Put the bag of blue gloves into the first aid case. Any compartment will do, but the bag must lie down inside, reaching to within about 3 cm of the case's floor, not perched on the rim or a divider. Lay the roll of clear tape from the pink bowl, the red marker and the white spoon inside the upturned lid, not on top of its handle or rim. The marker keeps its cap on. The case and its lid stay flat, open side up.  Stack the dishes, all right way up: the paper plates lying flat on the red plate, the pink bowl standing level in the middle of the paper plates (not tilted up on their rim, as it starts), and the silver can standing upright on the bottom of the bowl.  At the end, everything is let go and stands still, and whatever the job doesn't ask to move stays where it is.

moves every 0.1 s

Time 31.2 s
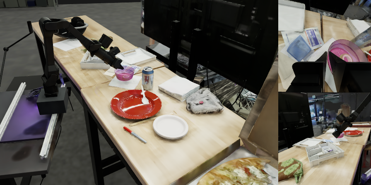C533 R479664575570567524549479415004

R499512500
R500514501
R500511500
R500505500
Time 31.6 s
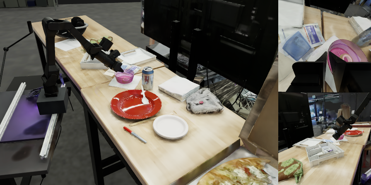C533 R479668575570567524549479415004

R499503500
R499502501501500500514
R500500500501500500514
R500500500500500500513
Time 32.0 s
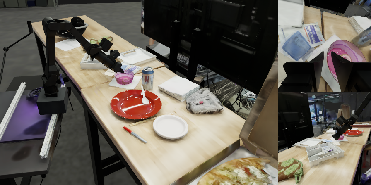C533 R479668575570567524549480415019

hold
hold
hold
hold
R499495500
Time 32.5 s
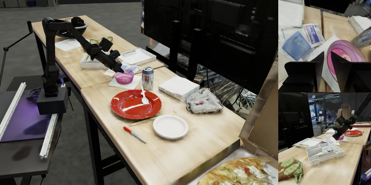C533 R479668575570567524549480415018

R499491500
R497488501
R496486501
R495485501
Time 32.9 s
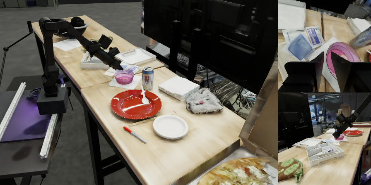C533 R477664575570567524549480415018

R496487501
R498487501500500500537
R499486501500500500537
R500485500500500500524
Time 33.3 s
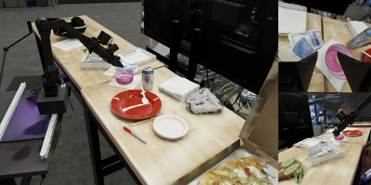C533 R477658575570567524549480415055

R500484500
R500487500
R499493500
hold
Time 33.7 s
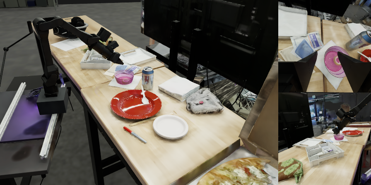C533 R477654575570567524549480415056

hold
hold
R501500499501501501500
R503501498502503502500
R504503497503507505500
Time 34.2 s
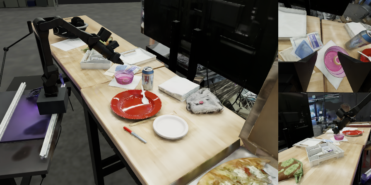C533 R477654575570568524548481414056

R506505496505512508500
R507507493507516511500
R508508491507519512500
R508509490507521512500
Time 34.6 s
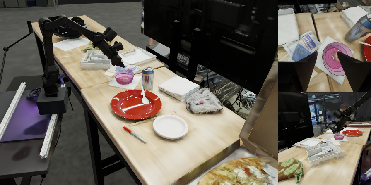C533 R481657572563576514527495404056

R508510489507524513500
R507509487507526513500
R506508486507528512500
R505508486506528511500
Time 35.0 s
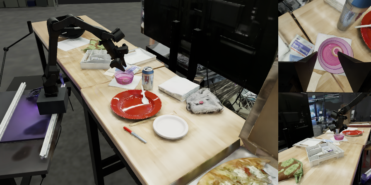C533 R484660566553585500490506401056

R504507485505528511500
R503506485504527510500
R502505485503526508500
R500504487502524506500
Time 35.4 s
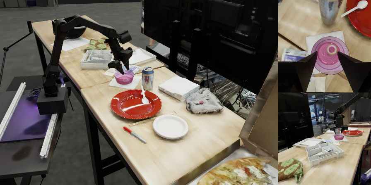C533 R485662560539591487454507411056

R500503489501521505500
R500503490500517505500
R500502492500512503500
R500500496500507502500
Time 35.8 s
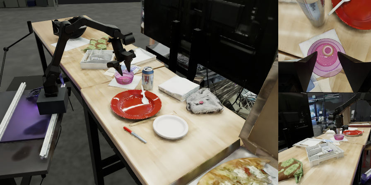C533 R485663557531593479436505423056

R500501499500503501500
R500500500
hold
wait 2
R499506498
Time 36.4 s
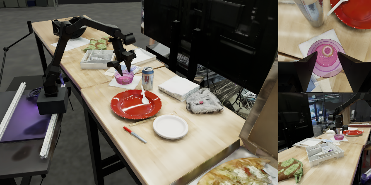C533 R485663556530593479435504424056

R499511496500501501500
R499515498
R500515499
R500516500
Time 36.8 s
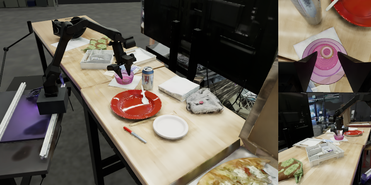C533 R485669555530593478434503425056

R500515501
R500509501
R500508500
R500510500
